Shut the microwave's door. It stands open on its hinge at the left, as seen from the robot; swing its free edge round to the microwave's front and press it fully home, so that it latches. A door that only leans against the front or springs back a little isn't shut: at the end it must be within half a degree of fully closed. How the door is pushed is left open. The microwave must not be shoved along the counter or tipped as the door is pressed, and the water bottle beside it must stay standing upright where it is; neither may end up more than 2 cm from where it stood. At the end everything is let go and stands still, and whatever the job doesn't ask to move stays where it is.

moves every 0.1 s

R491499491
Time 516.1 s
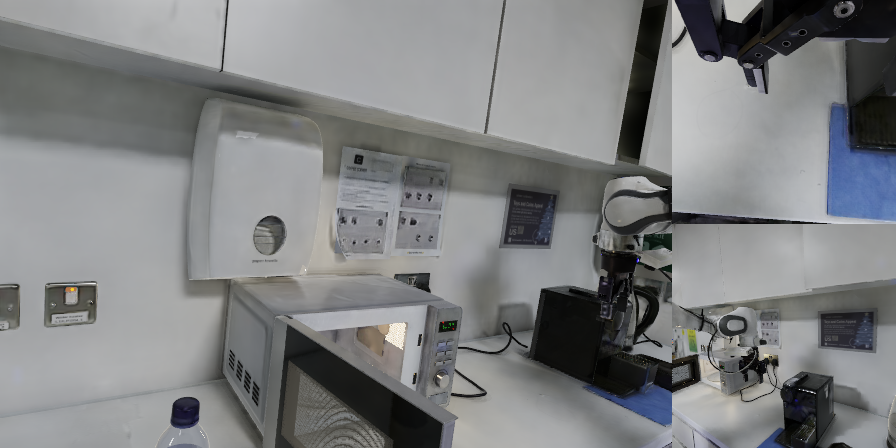C506 R681563500510599502420509441087e704490382

R483498481501500501500
R473496471502500502500
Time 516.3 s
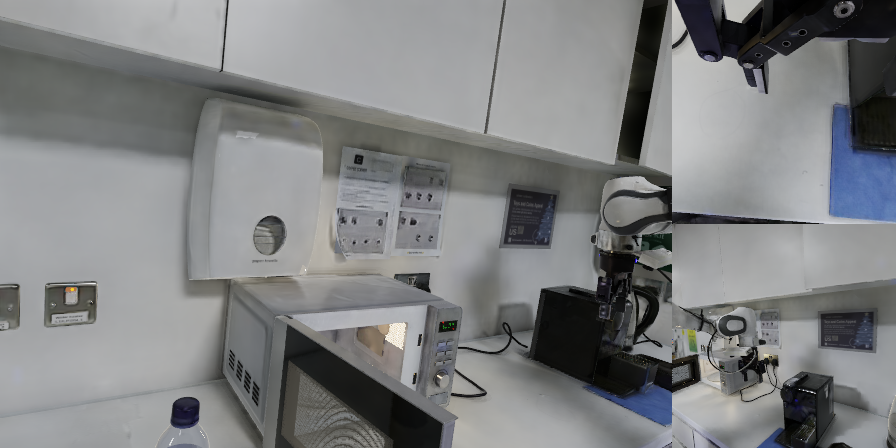C506 R679563499510599502420510440087e704490382

R467495462503501503500
R466493456503501503500
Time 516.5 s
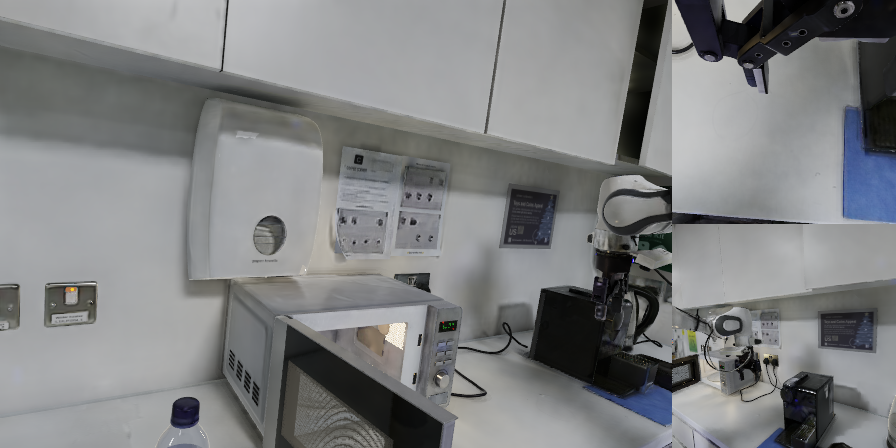C506 R674563495510599504420510440087e705490379

R475494462503501503500
R476495461503501503500
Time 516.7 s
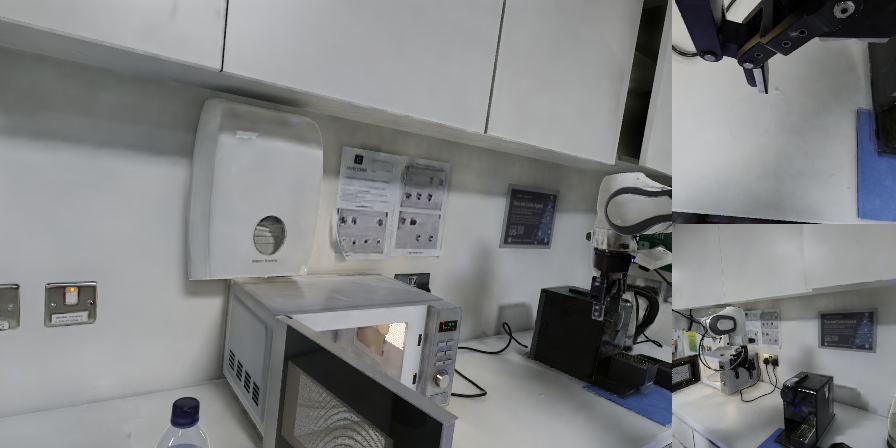C506 R670562490509599506420510440087e706491374

R475495460502502503500
R471496457503502504500
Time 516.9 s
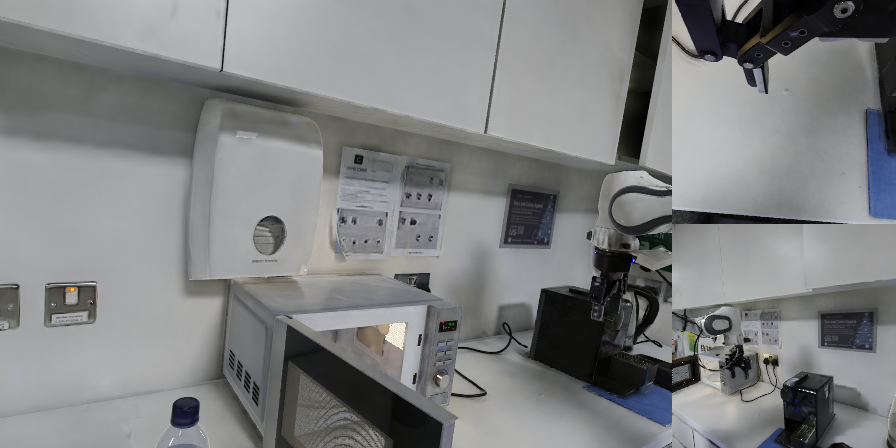C506 R666561486508599507420510441087e708492371

R476496464502501503500
R476496462502501503500
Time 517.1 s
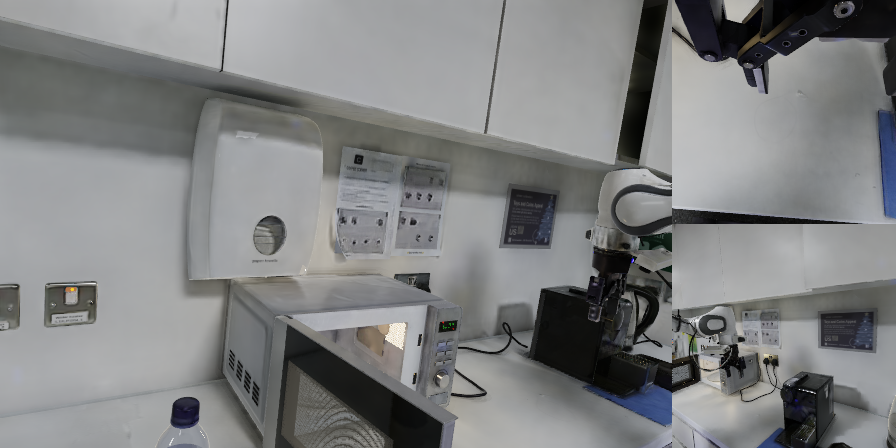C506 R661560481506599508420510441087e709494367

R476496461503501503500
R472496458503502504500
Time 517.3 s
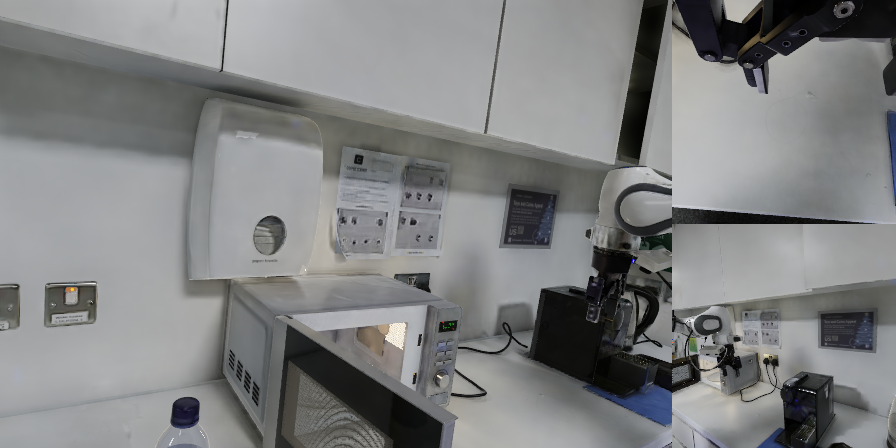C506 R657560477505599510420510441087e711495364

R478496464502502503500
R477496463503502503500
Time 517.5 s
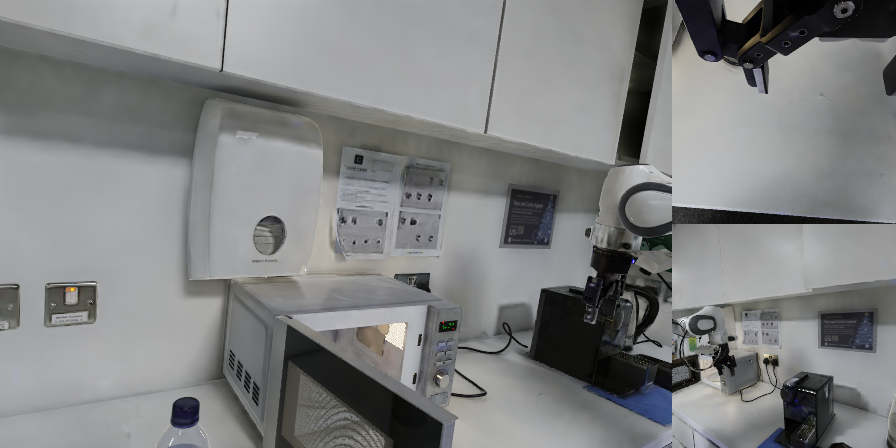C506 R653559472504599511419510442087e712496361

R476496462503502504500
R472496458503501504500
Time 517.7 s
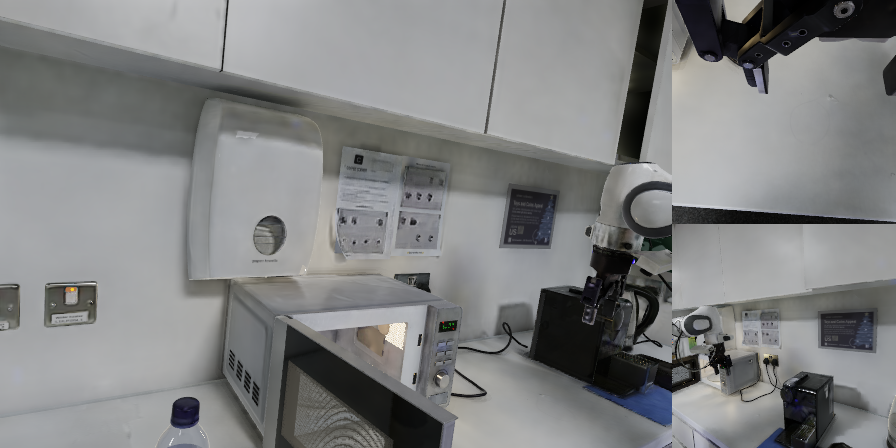C506 R650559469503599512419509442087e713498359

R478497465503501503500
R478497464504501503491
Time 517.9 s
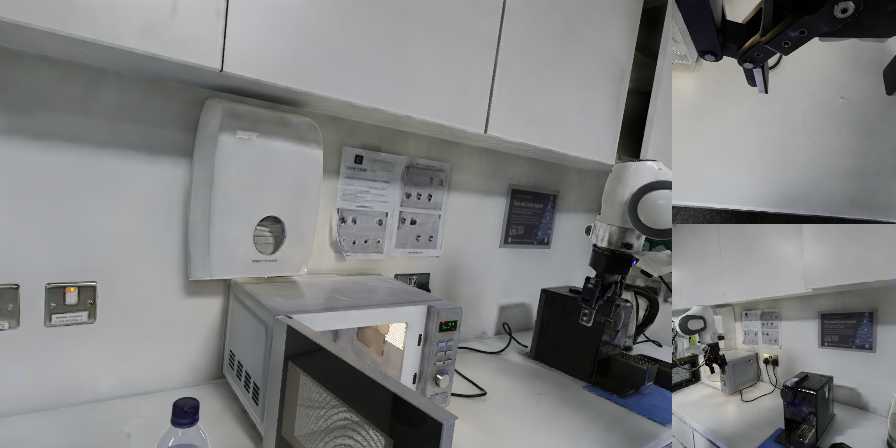C506 R645558463501599514419509442086e715500356

R477497464504502504491
R473497461504502505493
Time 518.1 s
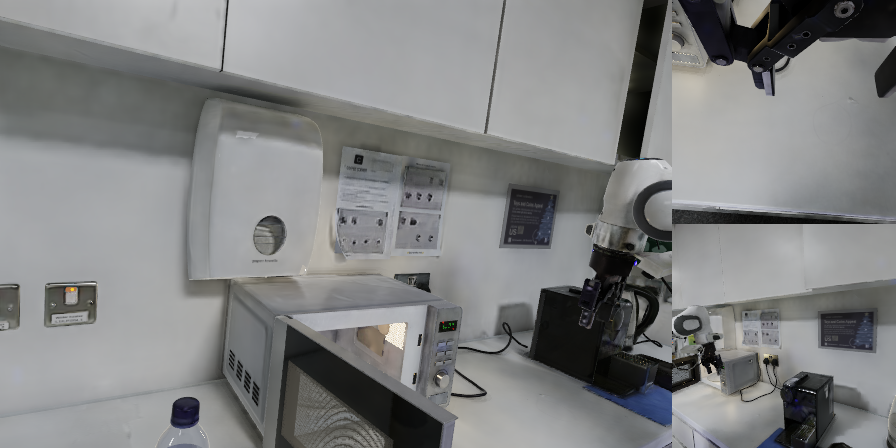C506 R641558458500599516419509442078e717501354

R478497468504502504500
R477497467504501504489
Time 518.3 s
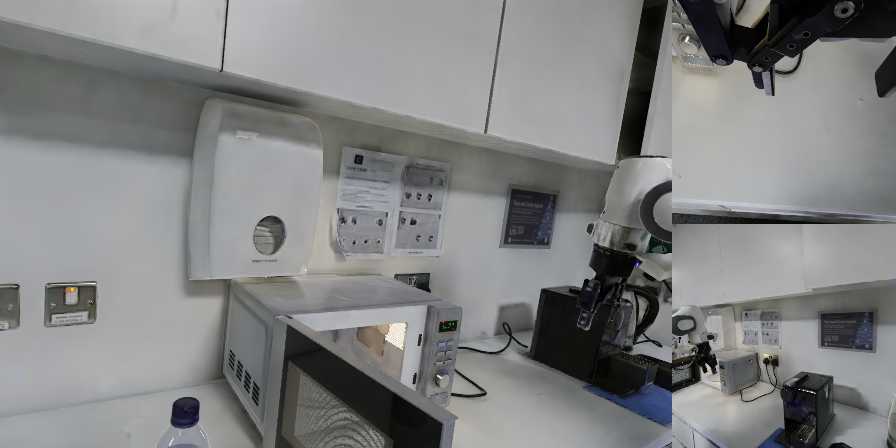C506 R637557453498598518418509443077e718503352

R475497467505501505489
R471497463505502505491
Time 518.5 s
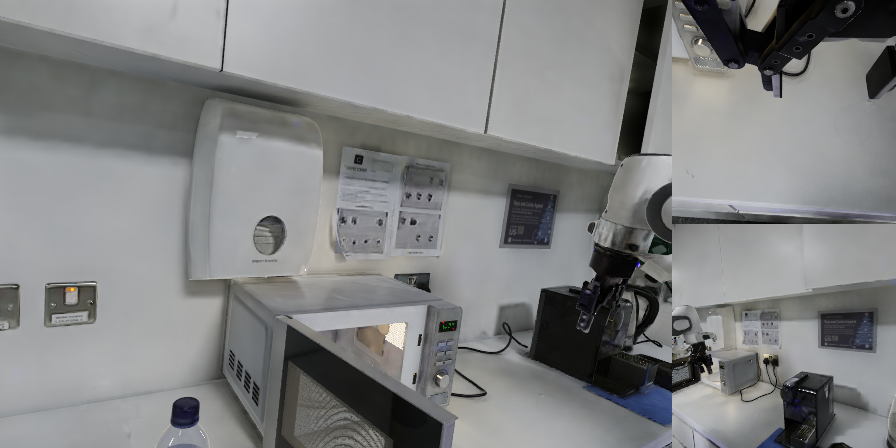C506 R635557450497598519418509443067e719504351

R477498470505502504500
R476498470505502505488
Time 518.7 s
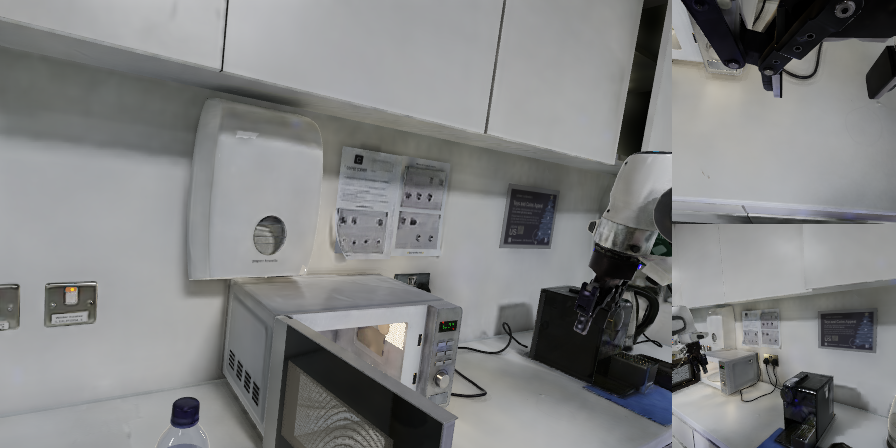C506 R630556443496598522418509444065e721506349

R475497469505501505488
R471497466505501506491
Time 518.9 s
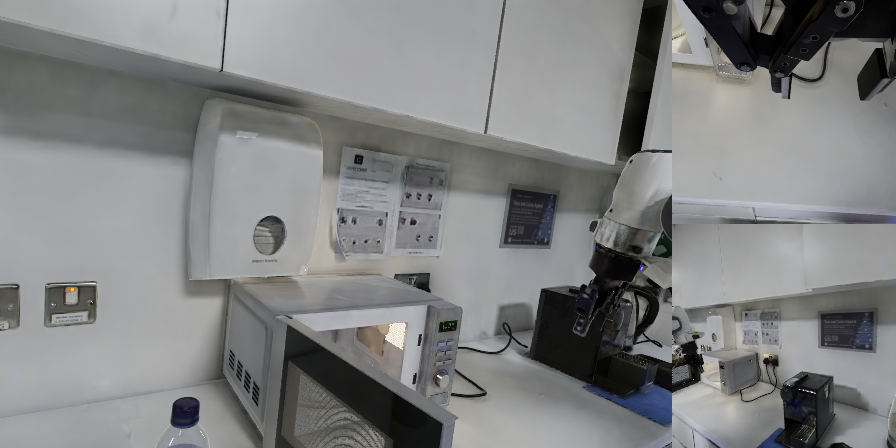C506 R627556440494597523418508444055e722507348

R476498472505501505500
R475498471505502505489
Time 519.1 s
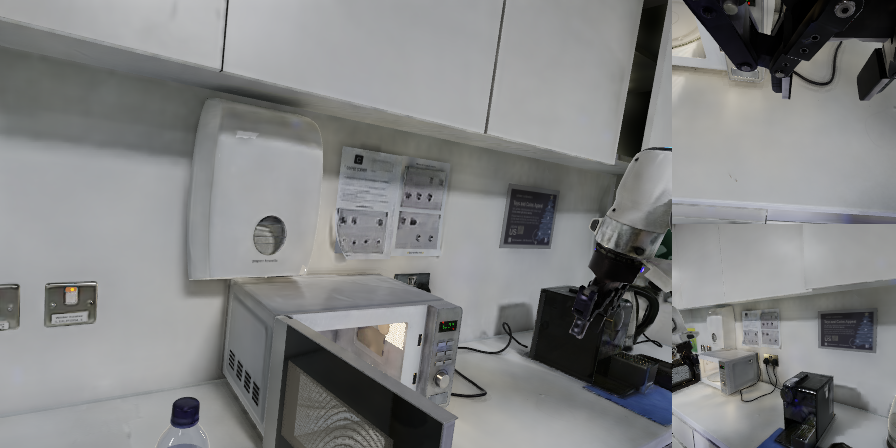C506 R622555434492596526418508444053e723508347

R474498470505502505489
R470497466505502505491
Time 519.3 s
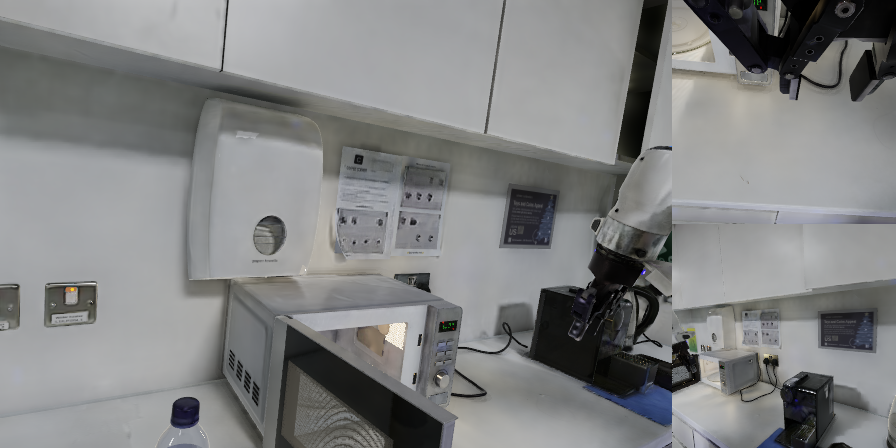C506 R619555431491596527417508445043e723509346

R476497472504501505500
R475495471505501505488
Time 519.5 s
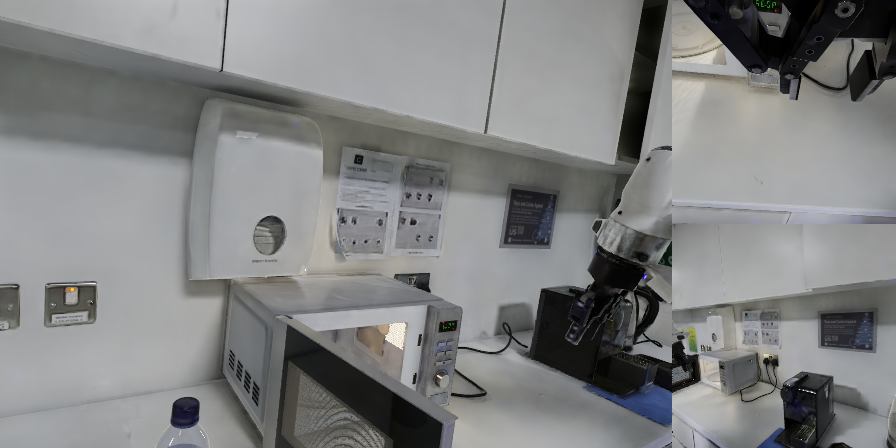C506 R614555426489595530417508445042e724510345

R473494470505501505488
R468493465505502505491
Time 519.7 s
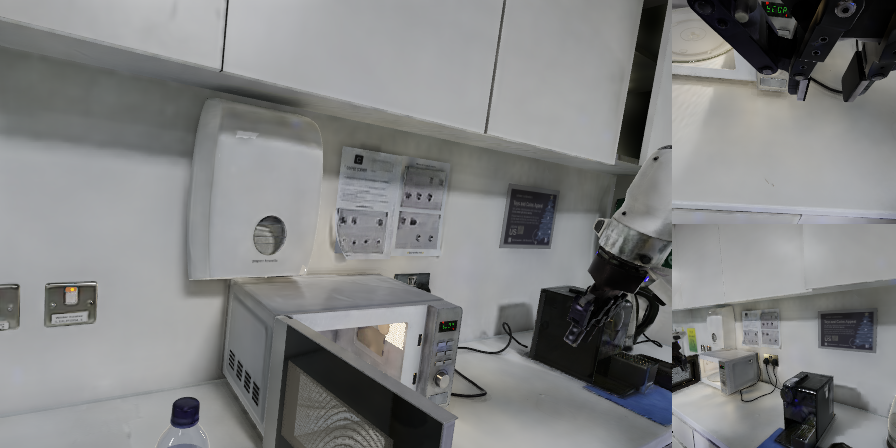C506 R610555421487594532417507445032e724511344

R473494471504502504500
R472493470504501505489
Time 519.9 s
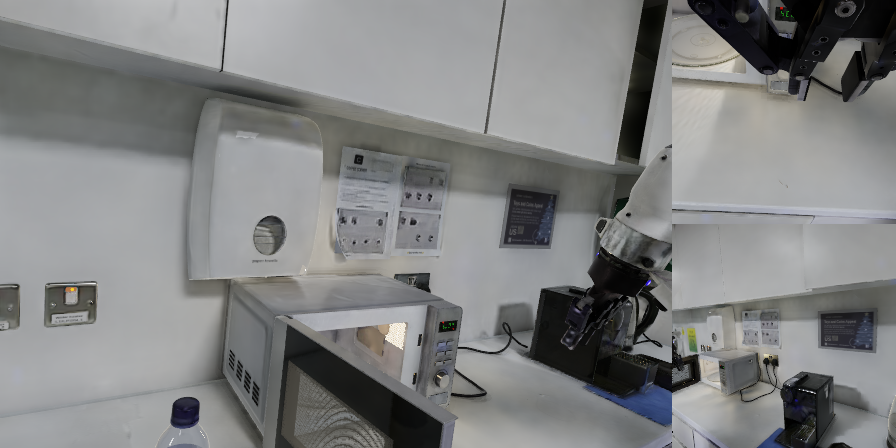C506 R607555417486593534416507446031e724511343

R471493470504501505489
R467493466505501505491
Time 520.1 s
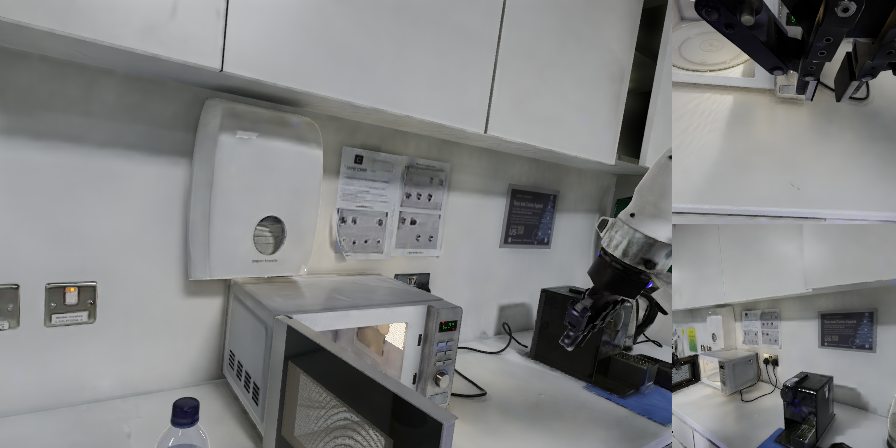C506 R603554413484591537416507446020e724512342

R472494471504501504500
R471494470504501504488
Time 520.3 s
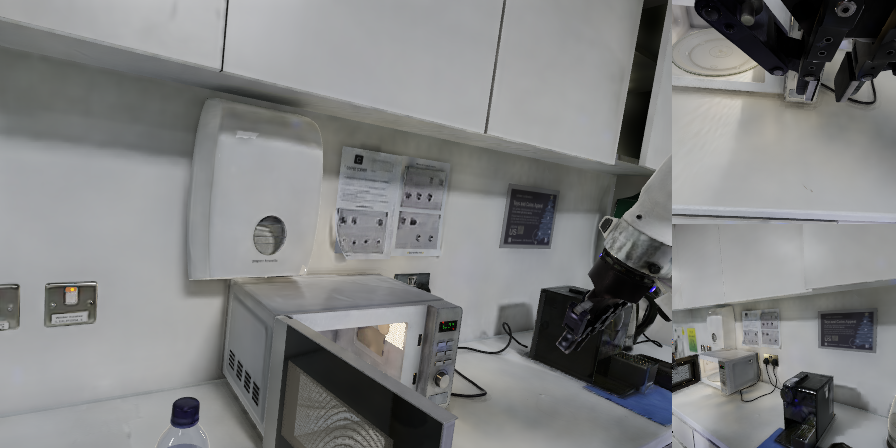C506 R599554408482590540416507446019e723512341

R468494470503501505488
R464494467503502505491
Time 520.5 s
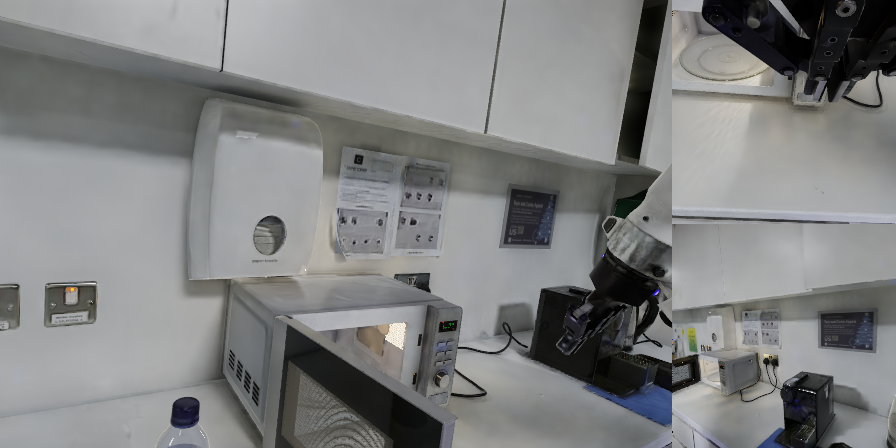C506 R595553403480589542416506446008e723513341

R469495473502502504500
R468495473503502503491
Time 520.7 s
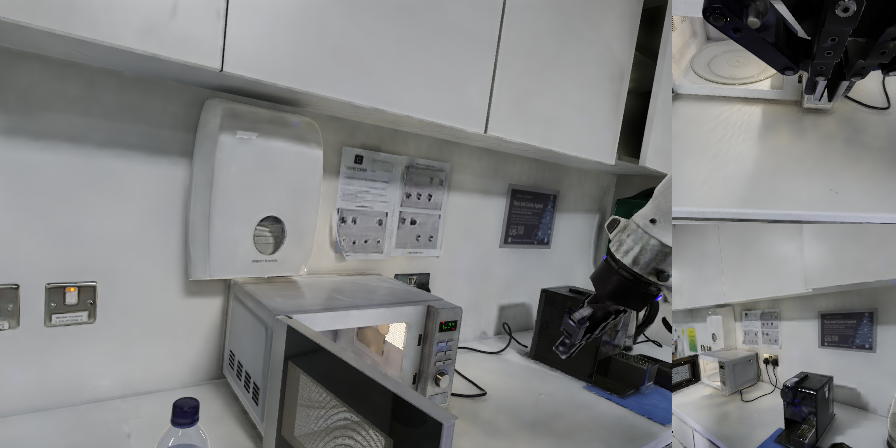C506 R591553398478587543415506447007e721513340

R466495472503501503491
R462495468503501504493
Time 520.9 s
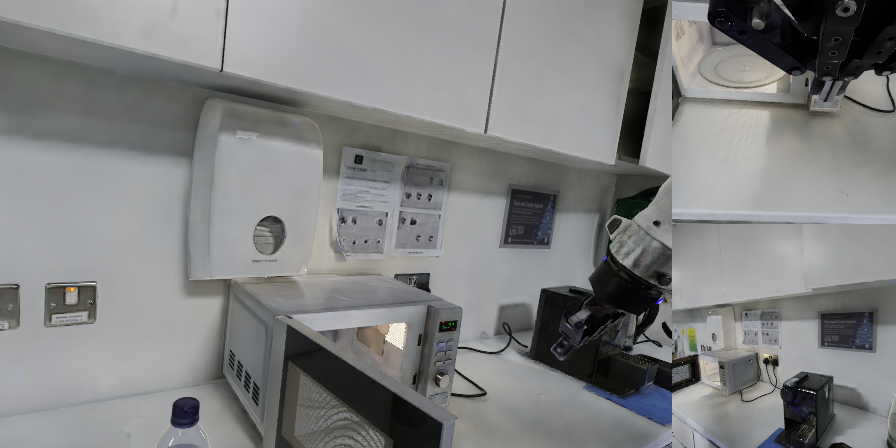C506 R588552394477586545415505447000e719513339

R467496474502501503500
R466495473502502504500
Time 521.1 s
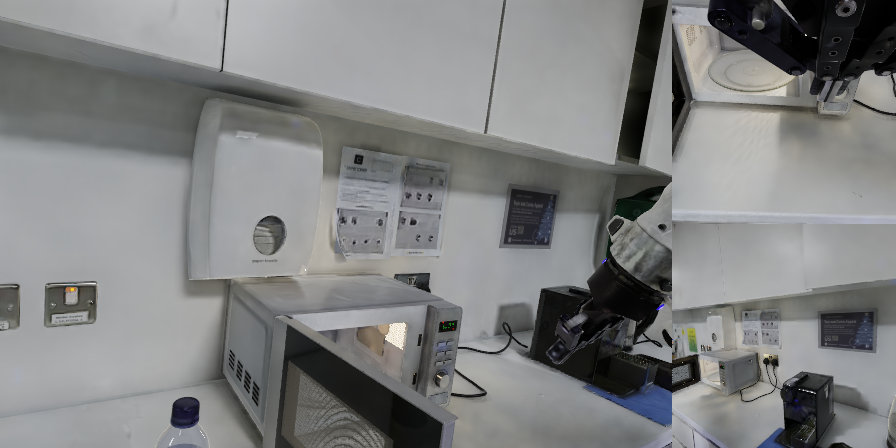C506 R583552390476585547415505447000e717513338

R465495472503502504500
R461494467503501504500
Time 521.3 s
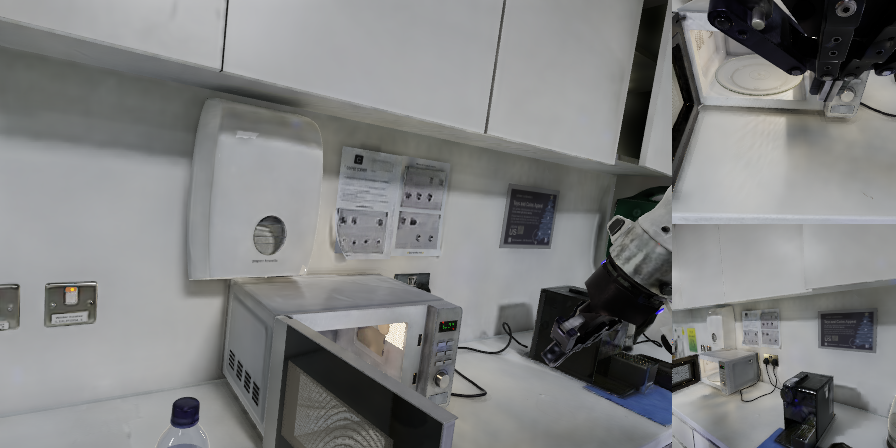C506 R579552386474584549415504448000e715513337

R467495473502501503500
R466495472502501503500
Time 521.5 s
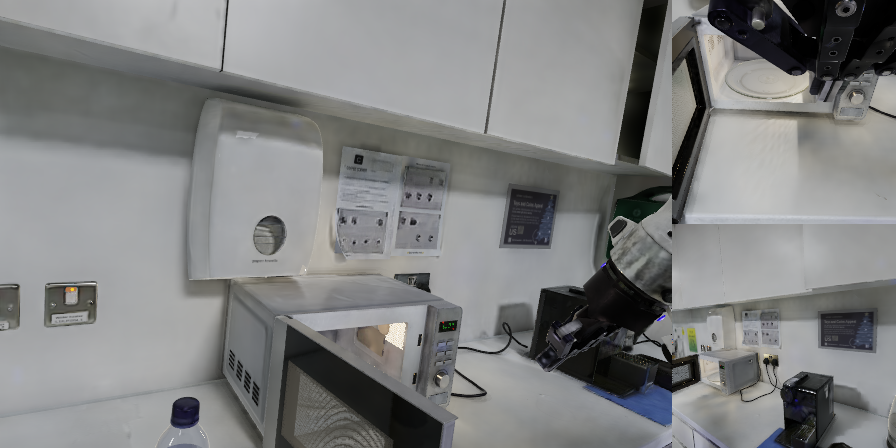C506 R575552381473582550415504448000e712513336

R464495472502501503500
R460495467503501503500
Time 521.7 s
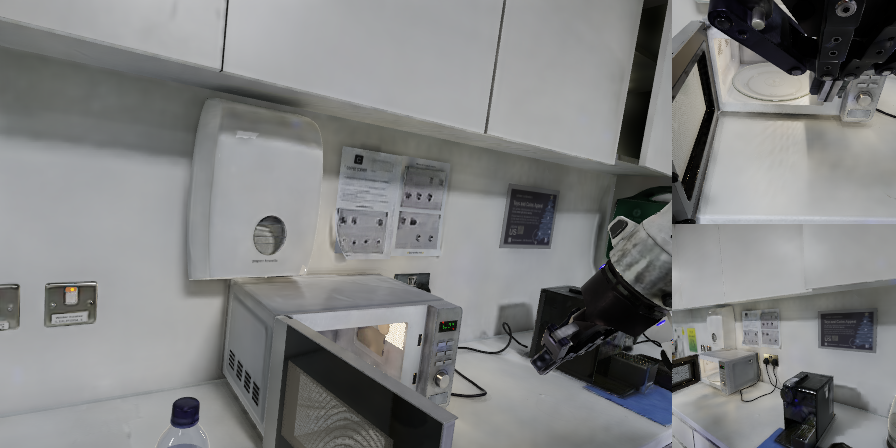C506 R571551377472581551415503448000e709514335

R466495473502501503500
R466495473503502503500
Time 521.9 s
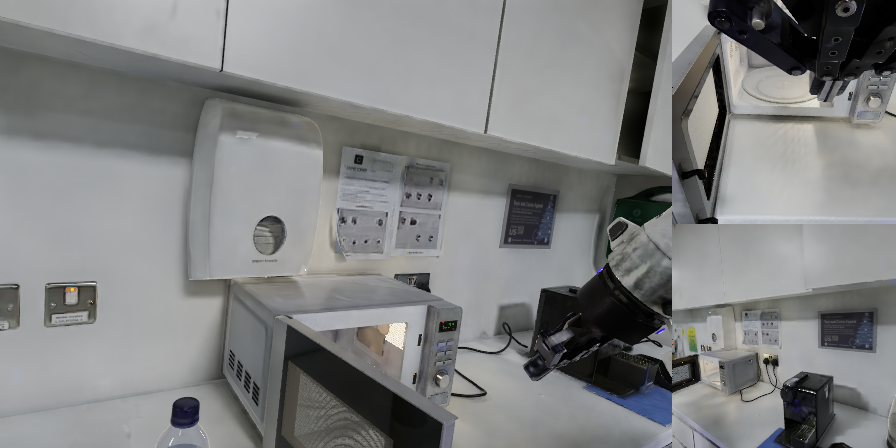C506 R567551372471580553415503448000e706514334

R465494472503502503500
R462494468503502503500
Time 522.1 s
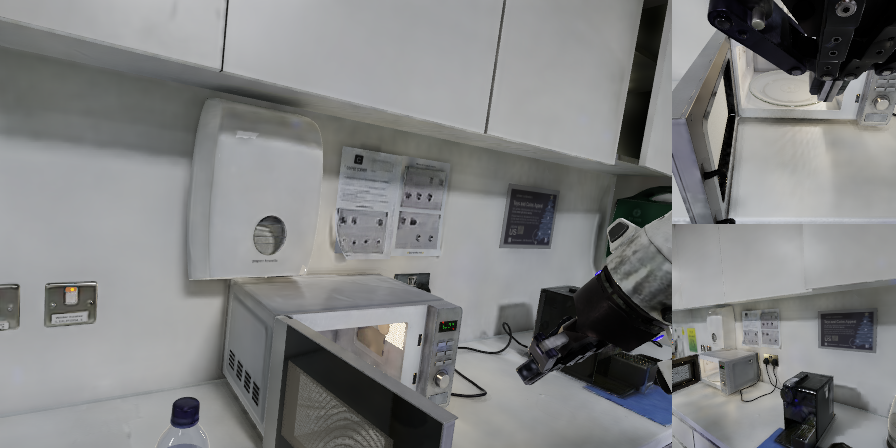C506 R562551368469578554414502448000e703515332

R468494474503501502500
R468494474503502501500
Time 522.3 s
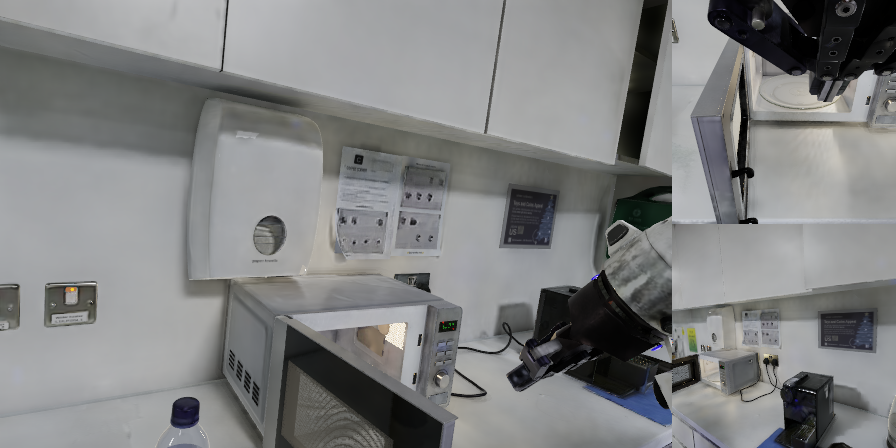C506 R559551364468577555414501448000e700516331

R467493473503502501500
R464493469503502501500
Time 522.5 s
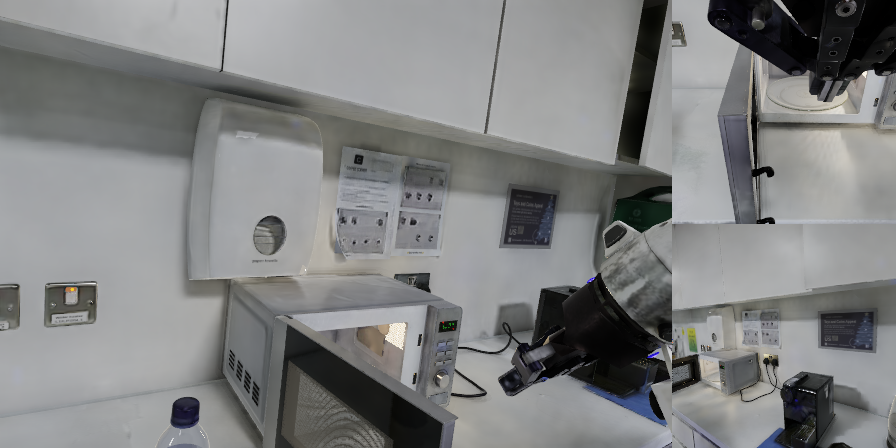C506 R555551360467576556415501448000e696517330

R471493475503502500500
R470493475503503500500
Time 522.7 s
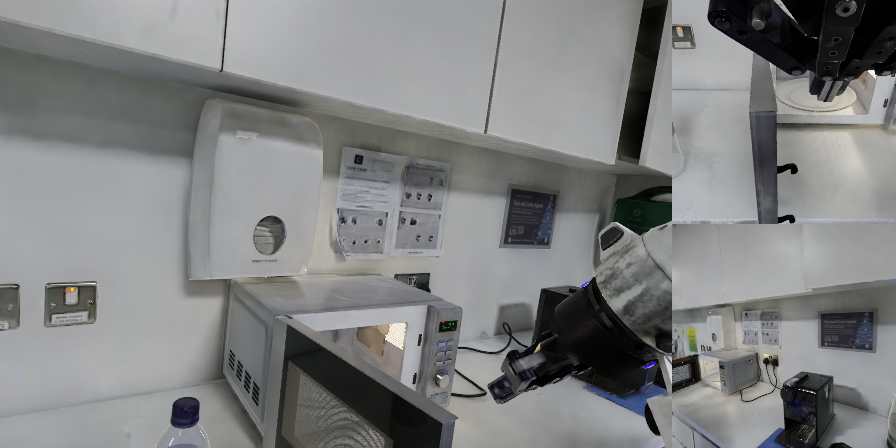C506 R550551356466575556415500448000e692518329

R469493473503503501500
R465492469504503501500
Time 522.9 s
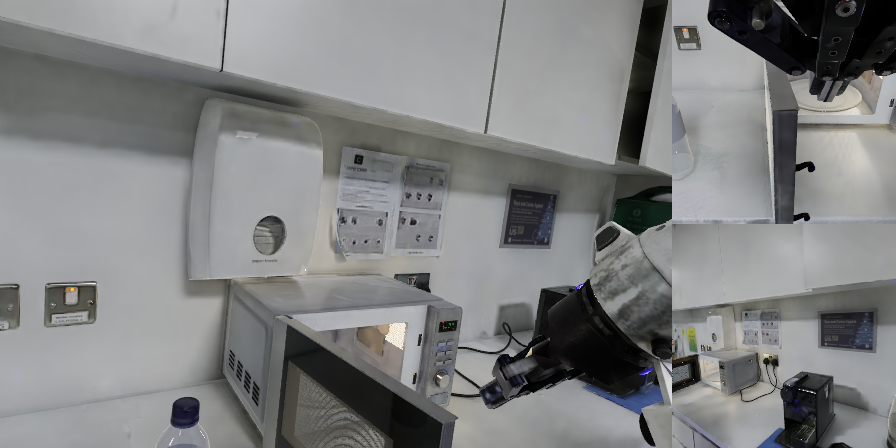C506 R545551351465575557415500448000e686519329

R471493475504503501500
R471493477504503501500
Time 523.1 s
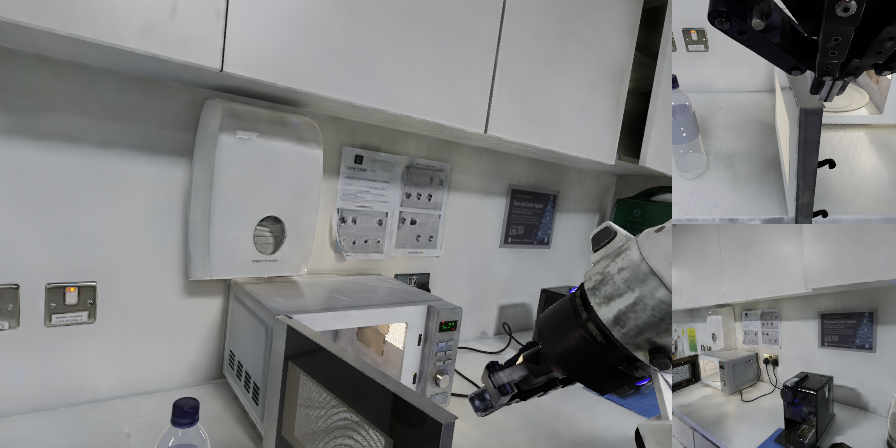C506 R542551347465574557415500448000e683520329

R472494479504503501500
R473494479504502501500
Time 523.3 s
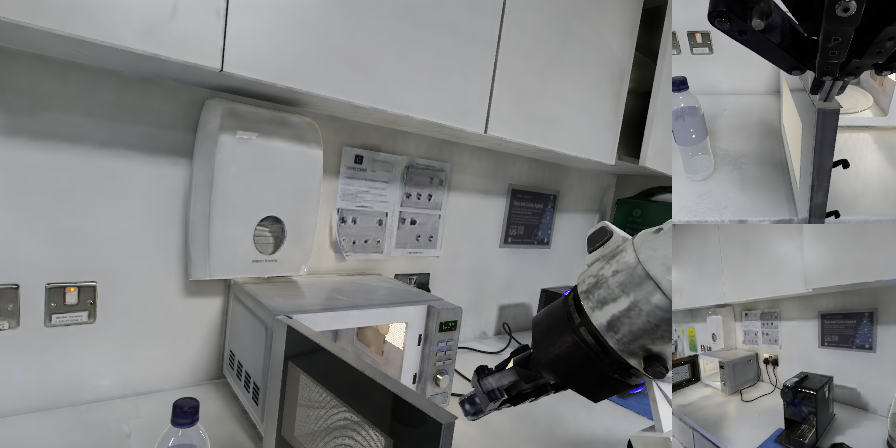C506 R538551344465573558414500448000e679522329

R475495480503502501500
R479496483503502500500
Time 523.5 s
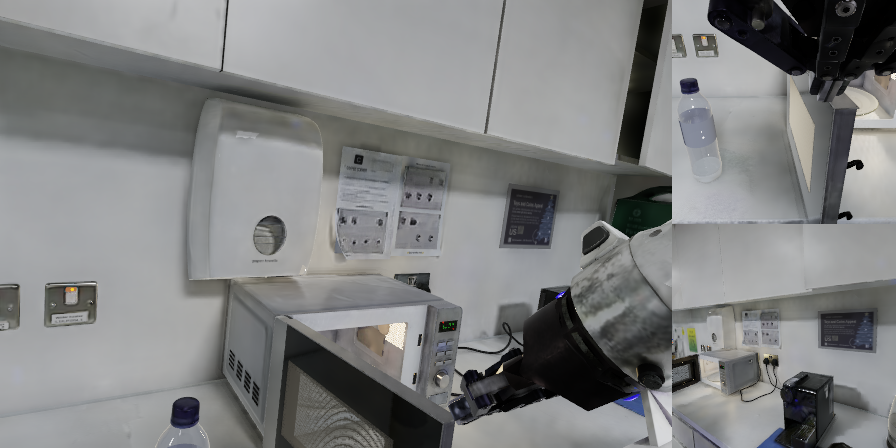C506 R534550341464572559414500448000e674524328

R484496487502502500500
R487496489
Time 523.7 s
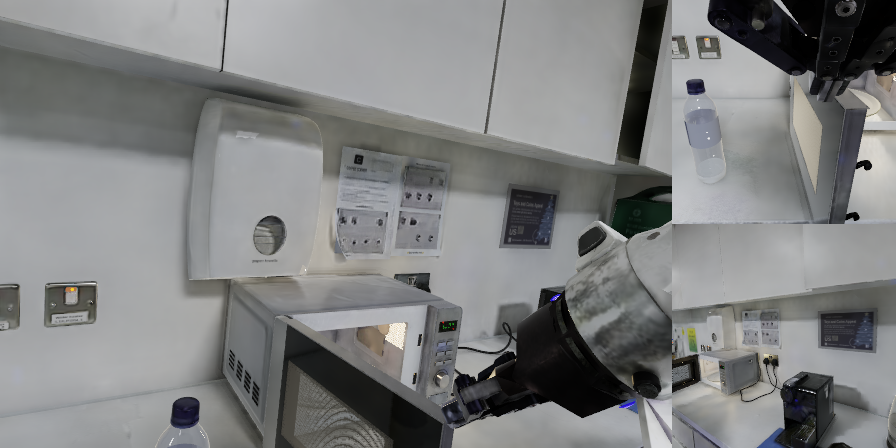C506 R532550339464572560414501448000e671525328

R488497490
R489497490
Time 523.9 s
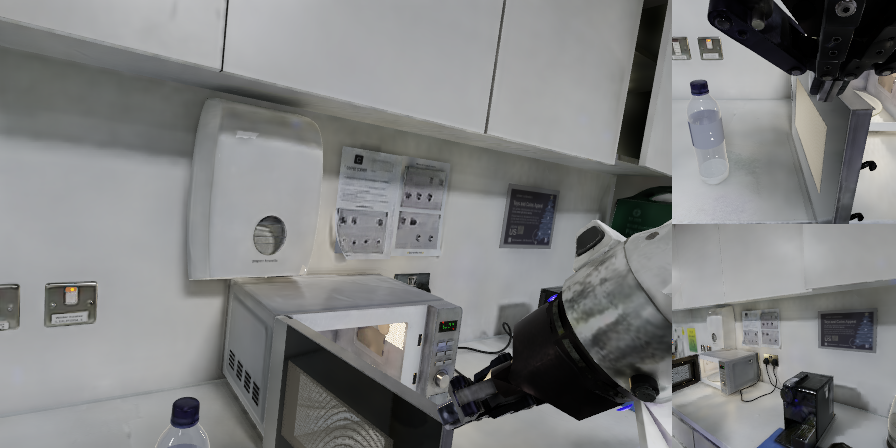C506 R531550338464571560414501449000e670526328

R489498490
R489498491
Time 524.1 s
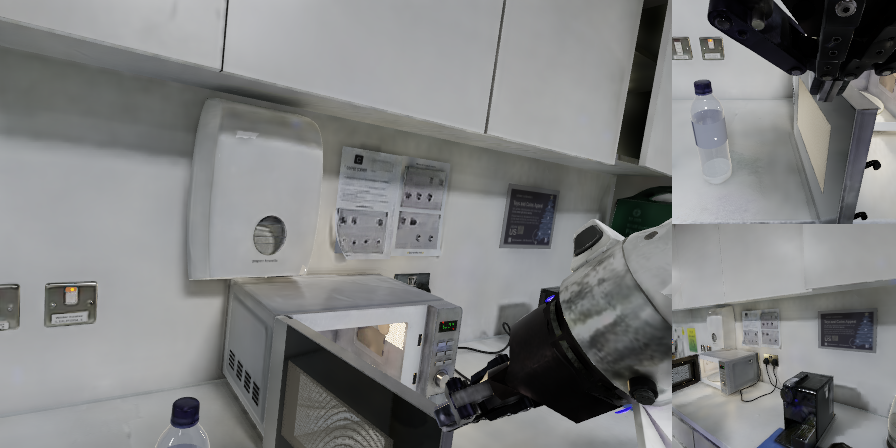C506 R530550337464571560414501449000e668526329

R489498491501502500500
R490498493
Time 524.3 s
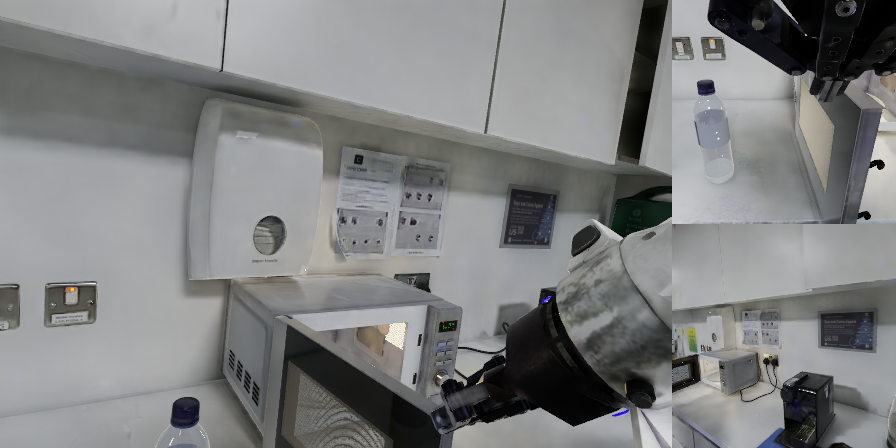C506 R529550336464571561414501449000e666527329

R493498494
R495498496
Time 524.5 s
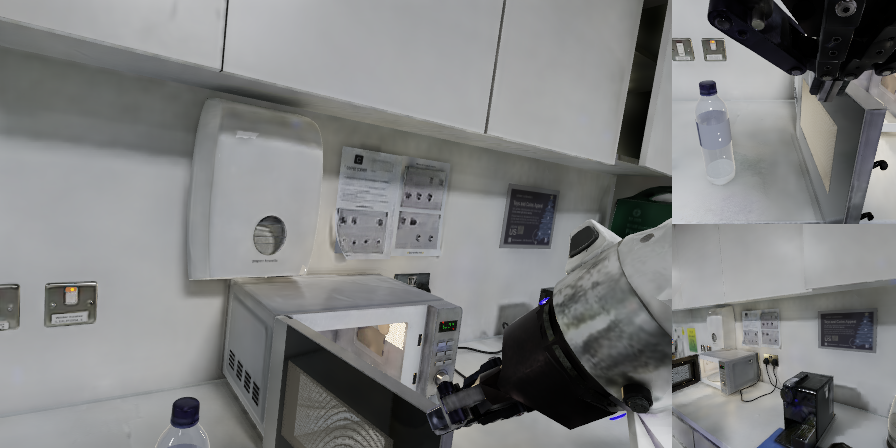C506 R528550335465571561414501449000e665528329

R496498497
R497498497
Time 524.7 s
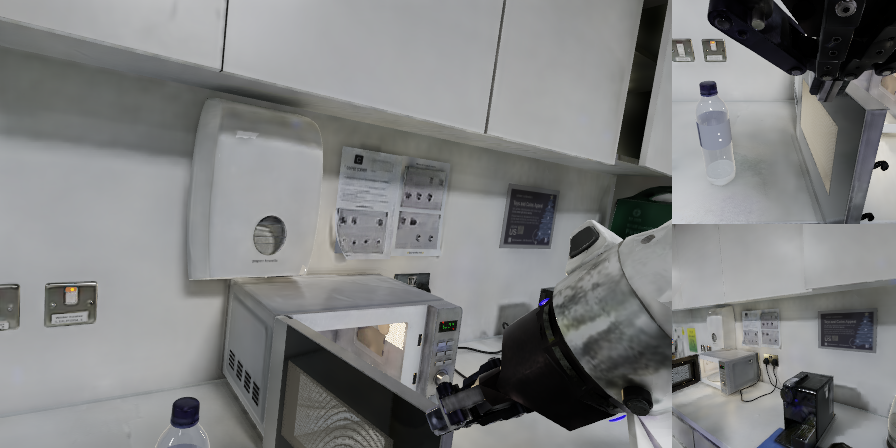C506 R528550335464570561414501449000e665528329

R497499498
R497499498
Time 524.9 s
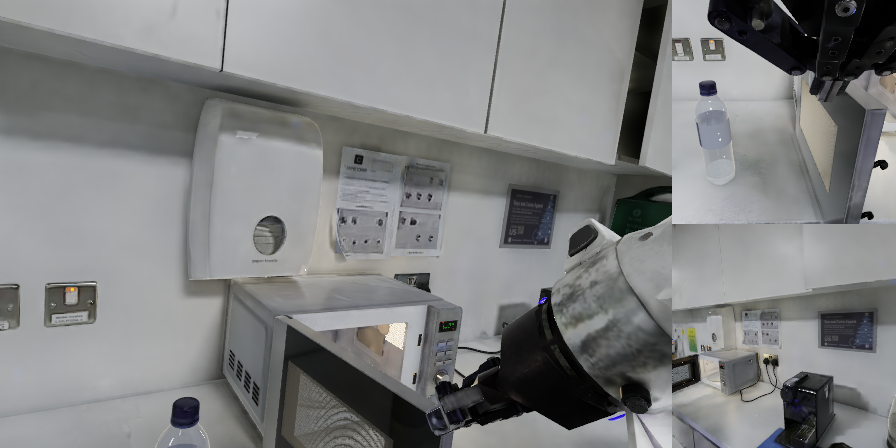C506 R528550335465571561414501450000e664529329

R497499499
R498499499
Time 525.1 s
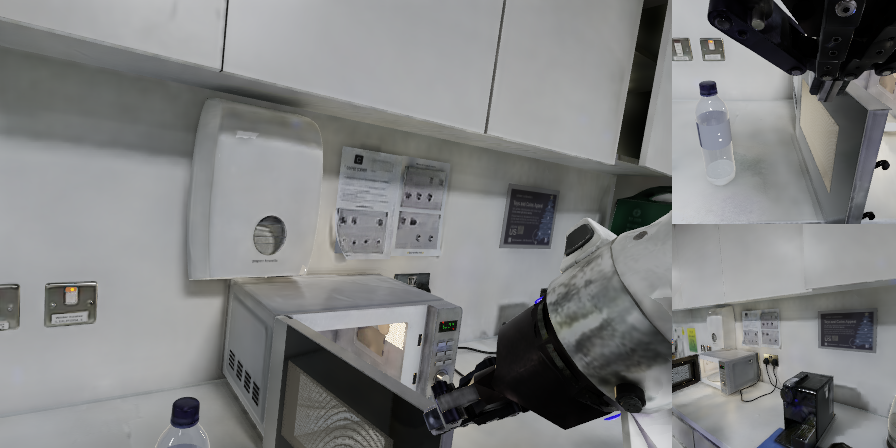C506 R527550335466571562413501450000e662529329

hold
hold
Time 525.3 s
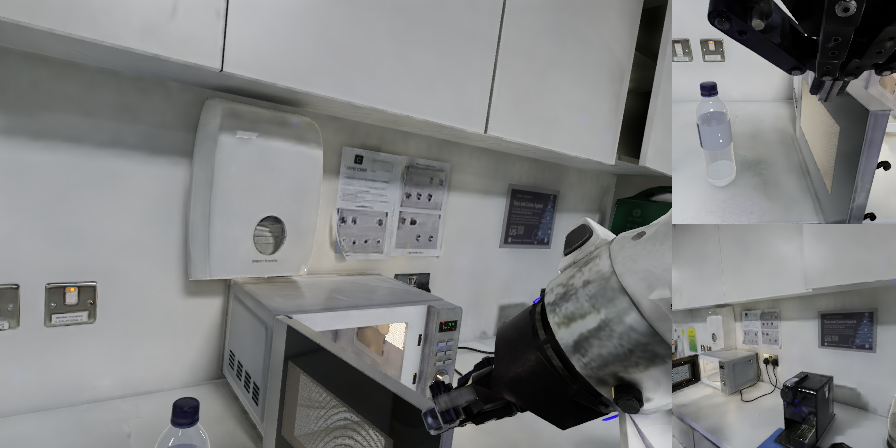C506 R527549335466571562413501450000e662530330

hold
hold
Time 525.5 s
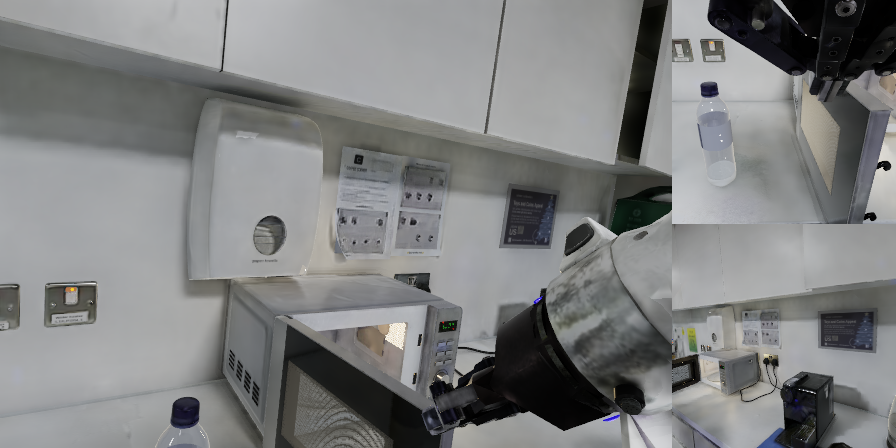C506 R527549335465571562413501450000e662530330

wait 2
R496508506
R492515511
R487525518
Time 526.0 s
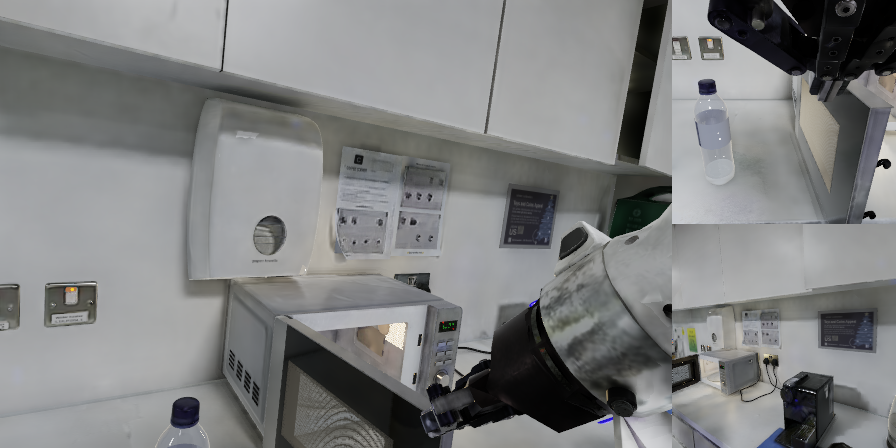C506 R527550335466571562413502451000e662530330

R482531523
R480534527
